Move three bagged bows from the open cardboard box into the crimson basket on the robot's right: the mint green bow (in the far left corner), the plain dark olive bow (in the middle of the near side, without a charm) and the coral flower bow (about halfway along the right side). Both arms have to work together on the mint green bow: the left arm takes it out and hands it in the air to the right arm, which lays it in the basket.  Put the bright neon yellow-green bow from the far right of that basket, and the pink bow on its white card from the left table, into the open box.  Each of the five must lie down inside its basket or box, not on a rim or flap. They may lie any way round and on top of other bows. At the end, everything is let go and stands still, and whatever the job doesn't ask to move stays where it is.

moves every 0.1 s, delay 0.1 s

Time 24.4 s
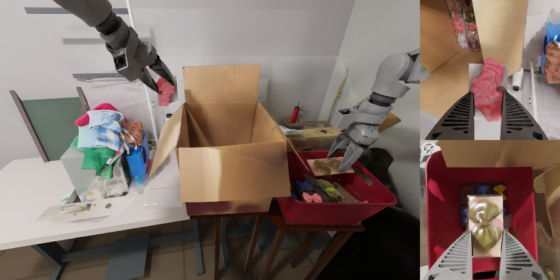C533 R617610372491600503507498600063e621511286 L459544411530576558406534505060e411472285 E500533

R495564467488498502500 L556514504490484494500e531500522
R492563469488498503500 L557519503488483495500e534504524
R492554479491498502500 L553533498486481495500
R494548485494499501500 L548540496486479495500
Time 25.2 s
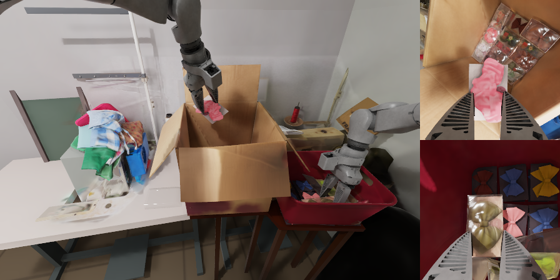C533 R615647358489598483502517598063e616529295 L498566409517590541427539444060e440476302 E500533

R497511499 L510561484486478499500e525527520
R497505500 L505562483486478500500
R497502501 L498566479485478500500
R497502501e498496503 L495566478486478500500
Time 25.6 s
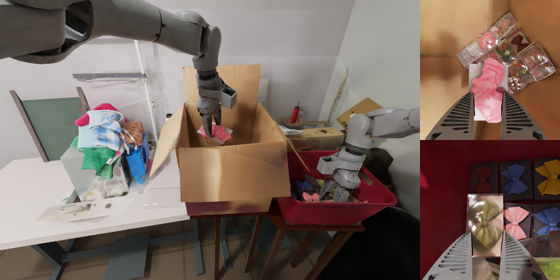C533 R615650357489598483502518598063e616531296 L501593402507597524453524415060e452488311 E500533

R497501501e498496503 L490566478486478500500
R497498504 L486566477486479501500
R498500502 L482565478488481502500
L481563479489482502500
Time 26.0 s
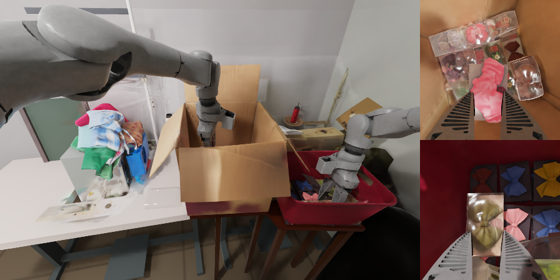C533 R614650358488598483502517598063e615530296 L496618395502600508480508402060e459502316 E500533

L484553484492487502500
L490545488495492501500
L496533493497497500500
L498525496
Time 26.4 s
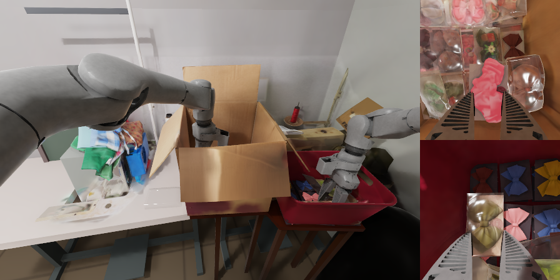C533 R614651357488598483502518598063e615530296 L492636391500600500493500400060e462514319 E500533

L499520499
L497517500
L498510500
L498504499
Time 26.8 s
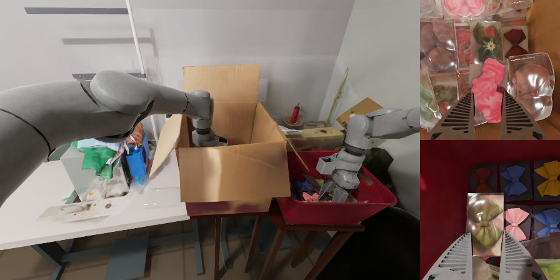C533 R614651358488598483502518598063e615530296 L492642391501600500493500400059e463519319 E500533

L498502499
L499502499
L499501499
L498501499
L498501499
L499501499
R500500499500500500515 L499501499500500501515
R501500498499500500515 L499500500500500500515
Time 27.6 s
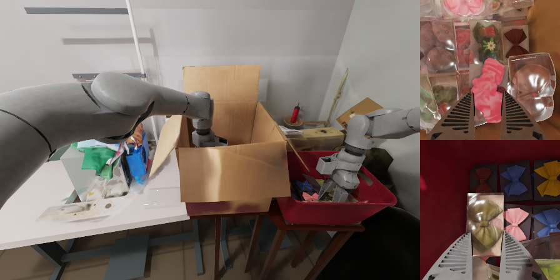C533 R614651358488598483502517598068e615529296 L492642390501600500493500400064e463518319 E500533

R501485498499500500509 L499485500500500501509
R500472498 L500470500
R496454503502501500500 L495461504500490501500
R494443506504502501500 L489458508500481501500
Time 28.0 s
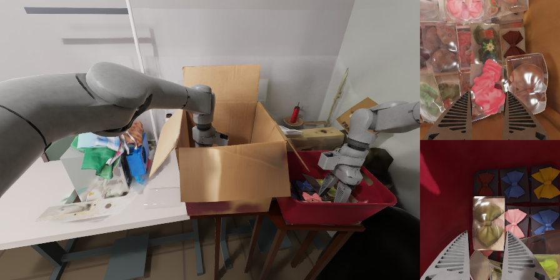C533 R613641357488598483503518598076e617523294 L491633391499600499497499400072e463515318 E500533

R486436511507505503500 L488468509500481501500
R480436512508507504500 L490480507501484500500
R472437512509508506500 L495491503500491500500
R466438512509509508500 L498496501500497500500
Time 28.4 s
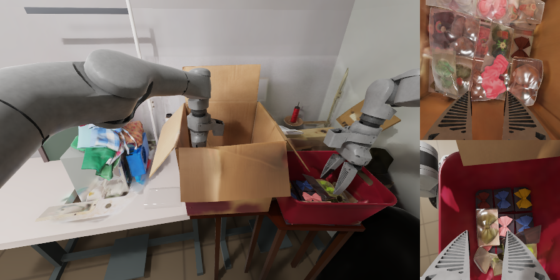C533 R605616361481598494511508599076e622511284 L486624394499600500519500402072e465511318 E500533

R464440510509511510513e513490470
R464441508509511511513e513497470
R466442503507511513507
R464440502506511515500 Le506498498
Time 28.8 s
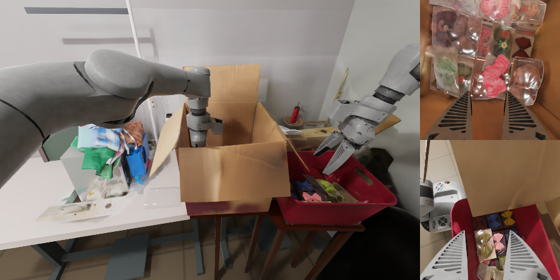C533 R592596364468594507524501597088e626507274 L486624394498600500519500402072e465511317 E500533

R466439500506511516500 Le507498498
R467438497505511517500 L503497503
R470439494504510519500
R473440492504508519500
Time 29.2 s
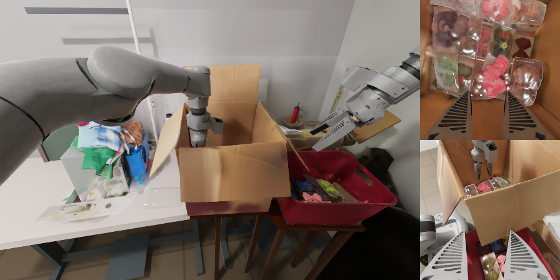C533 R577568363446582521540503591088e629509263 L486624394498600500519500402072e466511317 E500533

R478449492503506517500
R482458492502505514500
R491478495501503508500
R496493498
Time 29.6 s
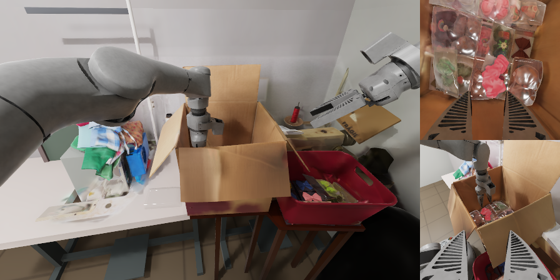C533 R570552361434569529546508588088e631515258 L487624393499600499519500402072e467511317 E500533

R499500498
R499501498
R499501498
R500501498
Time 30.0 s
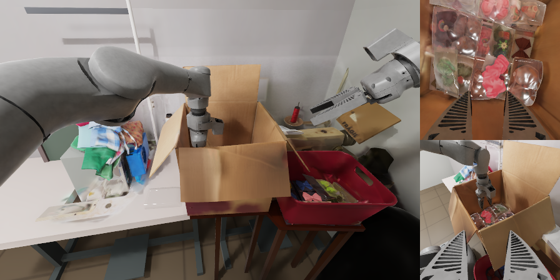C533 R570551361433569529546508588088e631516258 L487624393499600499519500402072e467511317 E500533

hold
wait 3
B506500500
B511499500
B516498500
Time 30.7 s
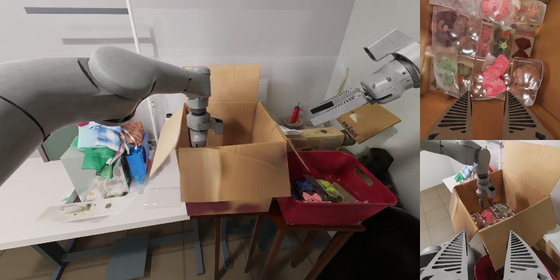C533 R569551360433569528546508588088e631516258 L487624394499600499519500402072e467511317 E500533

B519497500
B521496501
B521495501
B521494501
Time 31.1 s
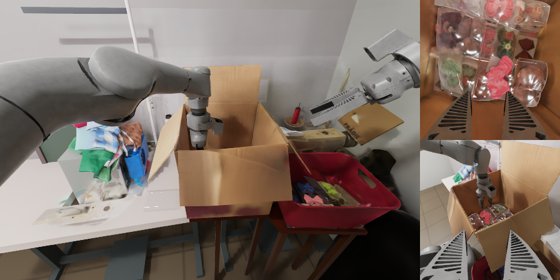C533 R573553363433569528545508589088e635517261 L490626395499600499520500402072e471512318 E500533

B521493501
B521493500
B521493500
B521493501
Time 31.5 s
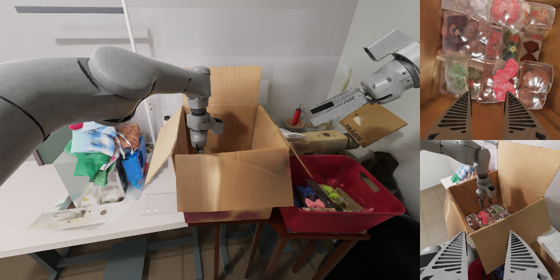C533 R569556357434569529547508588088e629520254 L486629391499600499518500402072e466515315 E500533

B522493501
B522493501
B522493501
B521493501
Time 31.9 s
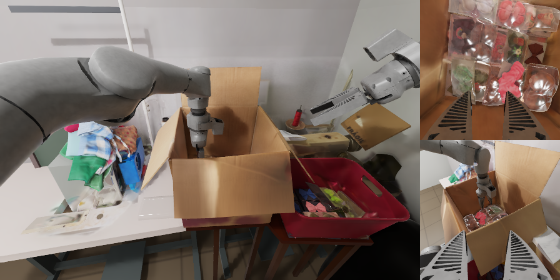C533 R571548361433569528546508589088e633513259 L488621394499600499520500402072e468508317 E500533

B521494501
B521494501
B521494501
B521493501
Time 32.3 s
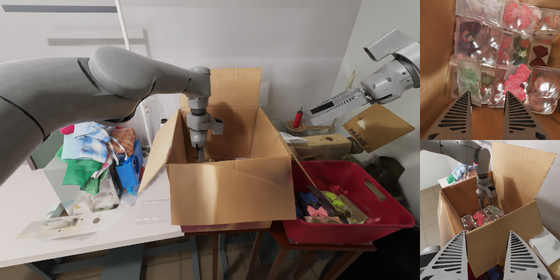C533 R570553363433569528546508588088e632517260 L487625396499600499519500402072e467512320 E500533

B521493501
B521493501
B522493501
B522493501
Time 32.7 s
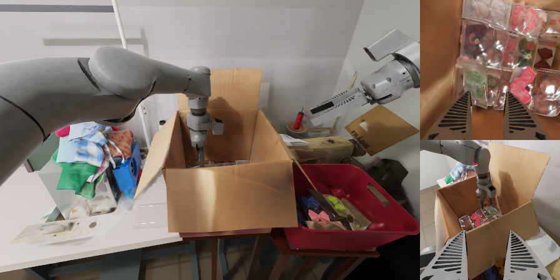C533 R577554358433569528545508589088e639518256 L493627391499600499520500402072e474513314 E500533

B522493501
B522493501
B521493501
B521494501
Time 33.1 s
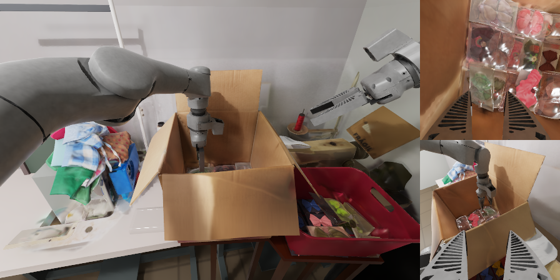C533 R573552360433569527545508589088e636516259 L490624392499600499521500402072e471511315 E500533

B516495501
B512496501
B507497501
B505497500
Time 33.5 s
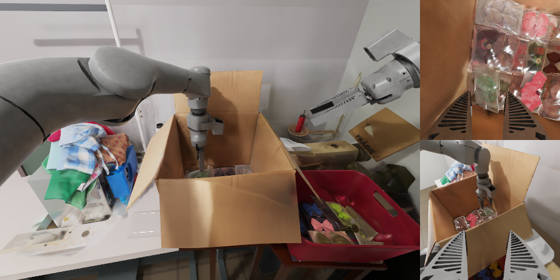C533 R572554358434569529547508588088e632519255 L489627392499600499518500402072e468514315 E500533

hold
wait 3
L498514499
L497528499500499499500
L497533496
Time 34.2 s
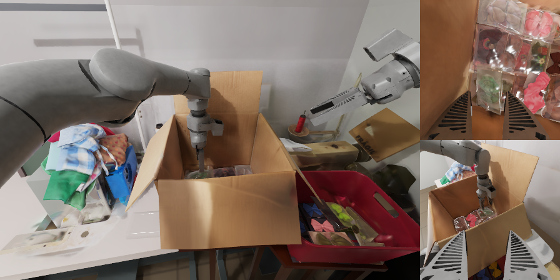C533 R571551360433569528546508588088e632516258 L487629394499600500520501402072e467513317 E500533

L499530496499499498500
L500523497
L500518498
L501513498
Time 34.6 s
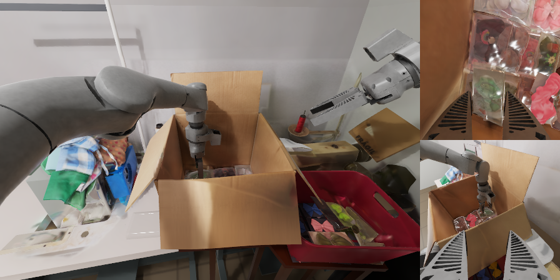C533 R571551360433569528546508588088e632516258 L486638393500600500521500402072e467518318 E500533

L502511498
L502507499
L502503499
L501501499500500500495
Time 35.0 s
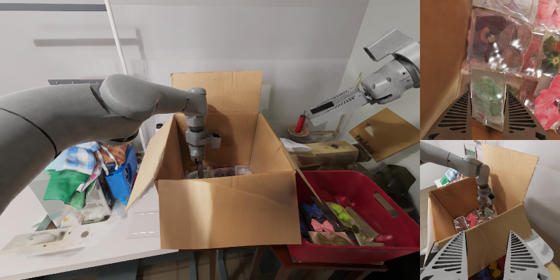C533 R571551360433569528546508588088e632516258 L486641393500600500521500402073e467521318 E500533

L500501499500500500495
L500501499500500500492
L500500500500500500492
L500500500500500501492
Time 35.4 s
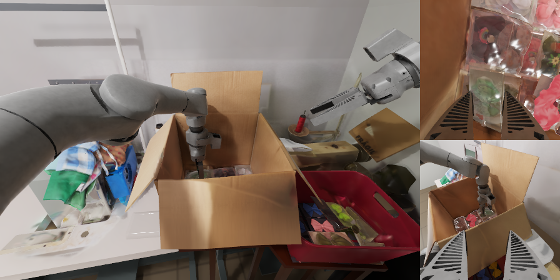C533 R571551360433569528546508588088e632516258 L487641393501600500521500402063e467521318 E500533

L499500500500500501492
L499501499500500500492
L499501499500500500492
L499500499499499500492
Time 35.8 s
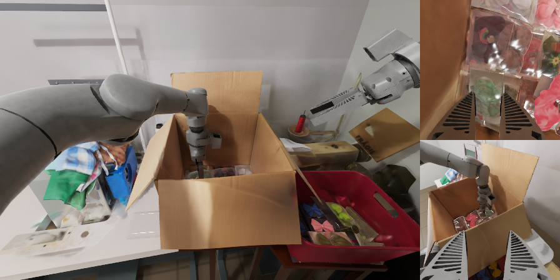C533 R571551360433569528546508588088e632516258 L487641393500600500520500402054e467521318 E500533

L500500500499499500495
L500501500500500500495
L502489498500501500506
L504477497
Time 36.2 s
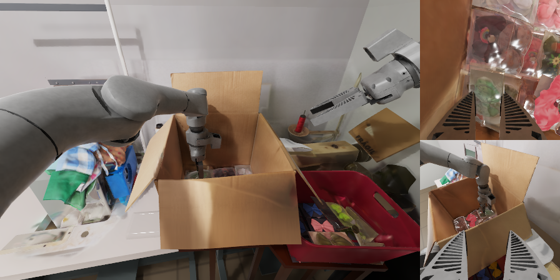C533 R571551360433569528546508588088e632516258 L487640392500600500520500402054e467519318 E500533

L508465496
L512460492
L508473495
L503489500
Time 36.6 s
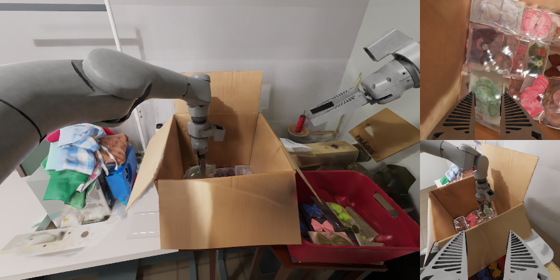C533 R571551360433569528546508588088e632516258 L490628390500600500520500402054e465511317 E500533

L501498500
L502499499
L502499499
L502498500
L501498500
hold
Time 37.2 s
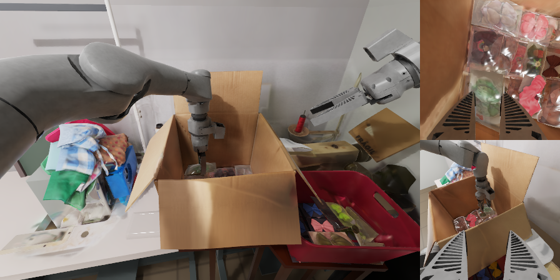C533 R571551360433569528546508588088e632516258 L490627390500600500521500402054e464509317 E500533

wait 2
L510490495499501494500
R500500501 L520480491498503488500
L523468490499504483500
L526461487499504479500
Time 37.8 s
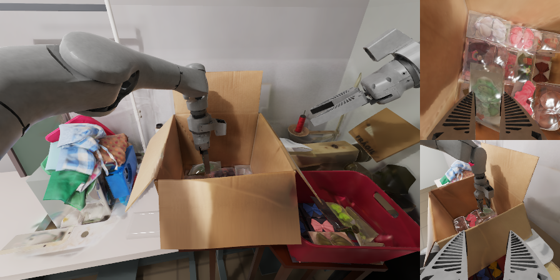C533 R571552360433569528546508588088e632515258 L498621386516599496516494402054e455504317 E500533

Re500493497 L523456487500503477500
Re500492497 L520455487500503476500
R500494502 L515454487501503476500
L513454488502502476500
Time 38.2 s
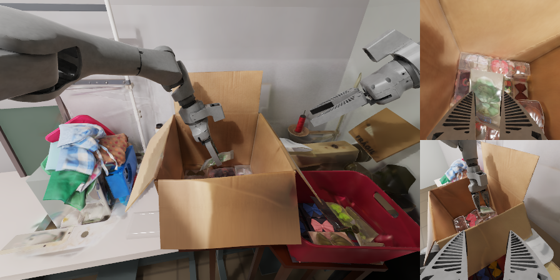C533 R571552360433569528546508589088e632514257 L507605380544590494509489401054e435497314 E500533

R488500502501497503500 L510454487502501476500e439510481
R475499504502494506500 L508454486502501475500e442517479
R462502506503491509500 L501460484502500476500
R453504507504488512500 L501458484502499476500
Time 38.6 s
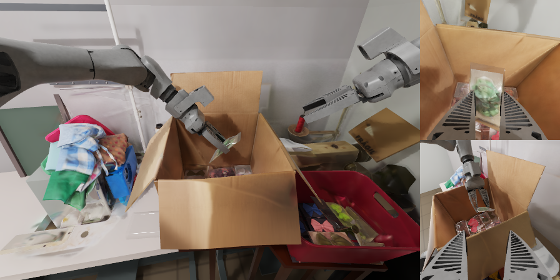C533 R561549362426562525538507592088e632514260 L513583373575566495502490400054e411501305 E500533

R449507504505488515500 L500455484503499475500
R448510501505489517500 L498455483503499475500
R450509494506491520500 L496455481503499476500
R454511490506493520500 L495454481503499476500
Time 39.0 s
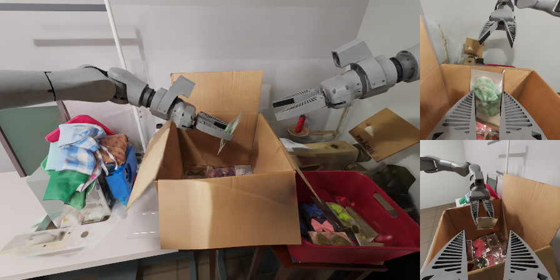C533 R540549363410539518521504598088e632519264 L514563365593536497499494400054e395509295 E500533

R462508484505496520500 L494456481503498477500e475527474
R469507480505498519500 L493459481503498478500e478526475
R479504482504499516500 L492475483501498483500
R487502485502500513500 L494480488501498488500
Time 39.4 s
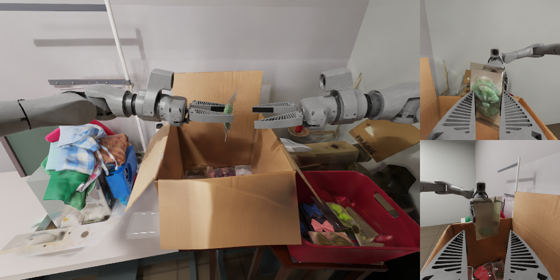C533 R527550356402513516516500599088e632529261 L512545358600506500500499400054e387517287 E500533

R494502492500501507500 L497487494501499494500
R498502497 L498496498
Re500495501
R499502500e500494502
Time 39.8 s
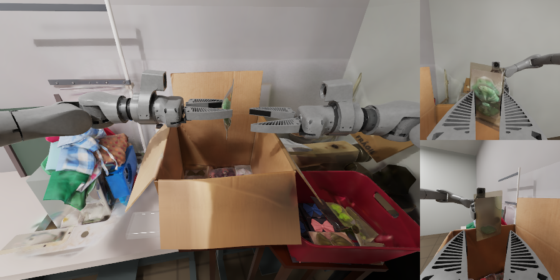C533 R525551354402508516516502599088e632532259 L511542356600501501501499400054e386519284 E500533

R499496502
R500498502
hold
hold
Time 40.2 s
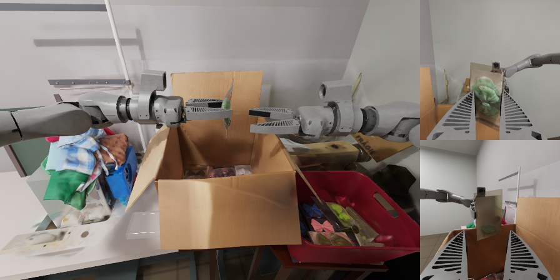C533 R525550354402507516516501599088e632531259 L511542356600501501501499400054e386519284 E500533

hold
hold
hold
R488501504501499500500
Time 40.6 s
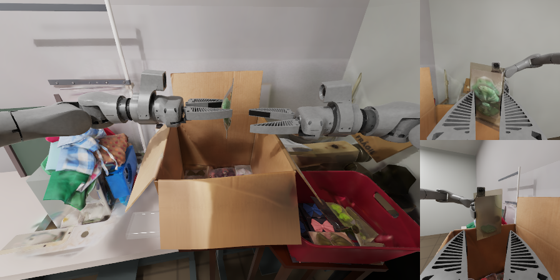C533 R525550354402507516517501599088e632530260 L511542356600501501501500400054e386519284 E500533

R476501507
R469506505500498500500
R465506503
R471507500
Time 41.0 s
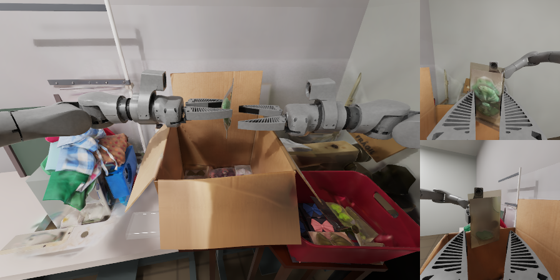C533 R516549358402506516516499599088e631526267 L511542356600501501501500400054e386519284 E500533

R478506498
R484504499
R487503498
R492502498
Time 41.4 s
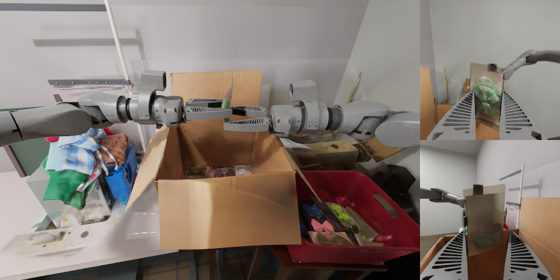C533 R508551359401507516516499599088e630523272 L511542356600501501501500400054e386519284 E500533

R497501498e498496505
R499501498500499500495
R499499499500499500495
R499499499500499500492
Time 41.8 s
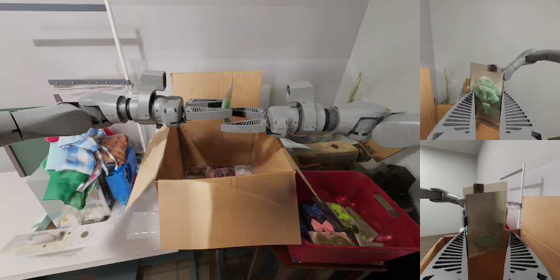C533 R507551359401507515515500599084e629522274 L511542356600501501501500400054e386519284 E500533

R499500498500499500492
R500502499500500500492
R500502500500500500492
R500501500500500500492
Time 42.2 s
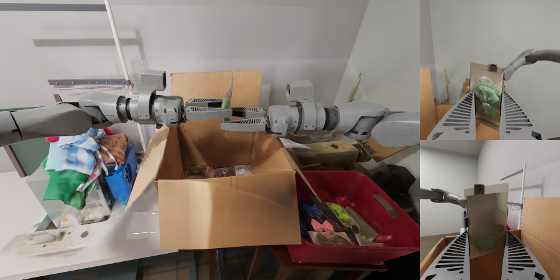C533 R507551358401506514514500599076e629522274 L511542356600501501501500400054e386519284 E500533

R500501500500500499495
R500501500500500499495
R500501500500500500506
hold
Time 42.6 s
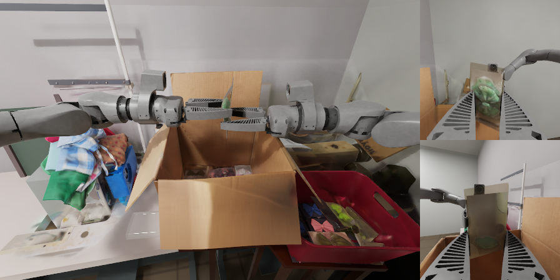C533 R507551358401506514514500599075e629522274 L511542356600501501501500400054e386519284 E500533

hold
hold
hold
L500500500500500500515
R500499500 L500499501500500500515
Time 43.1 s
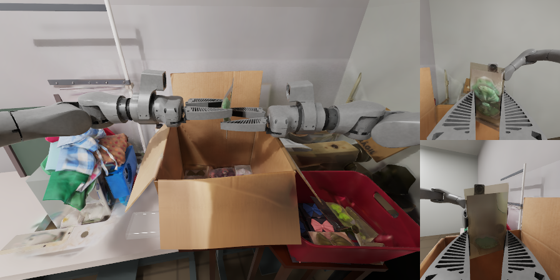C533 R507551358401506515515500599076e630522273 L511542356600501501501500400059e385519283 E500533

R517498498 L487499501500500500510
R533498495 L474499500
R550495498504499496500 L458500507499498502500
R560493501508498492500 L449501511499498503500
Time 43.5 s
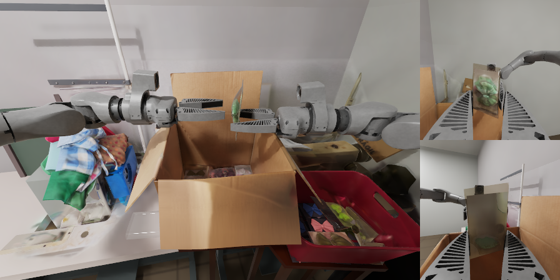C533 R519552356401509513513499599076e631524269 L502542355600502500500499400068e384518281 E500533

R560492509512499487500 L446502525498495507500
R554495514515499482500 L447503535497493510500
R546497515517498480500 L449504539496490512500
R540500514517498480500 L451505540496488514500
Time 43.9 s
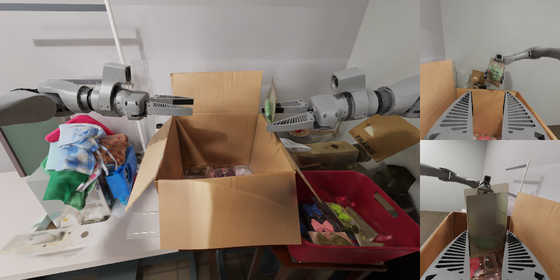C533 R541552361406530514508478597076e632522265 L481544366599514508508495400068e383515277 E500533

R535505512516496480500 L452503534496488514500
R533508511515495479500 L452501530496487512500
R533516508514494478500 L460500521497489509500
R532518506514493479500 L468499515497491507500
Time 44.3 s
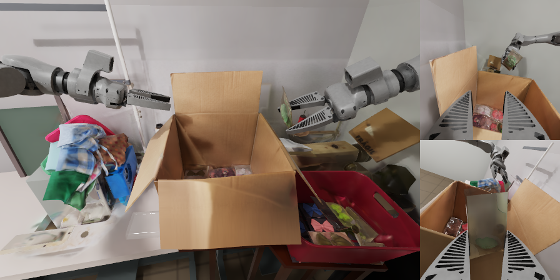C533 R556559365418554518491458590076e631517267 L463546377592532521525492403068e382511274 E500533

R533521504513492479500 L482499509499495504500
R534522502511491479500 L493498504
R535524499510489479500 L497500502
R536526497509488479500 L498500502
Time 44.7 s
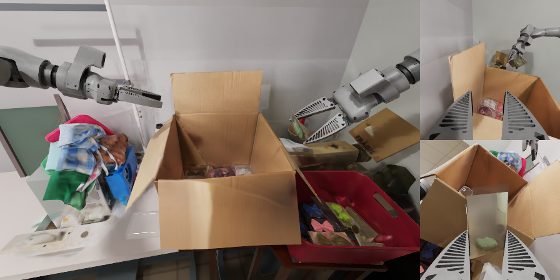C533 R571570366436575519466451580076e630513269 L459546379590535524529492405068e382509273 E500533

R535530494508487479500 L498500502
R534533492506486480500 L498500502
R532536489505484481500 L498500502
R532541487504483481500e498496505
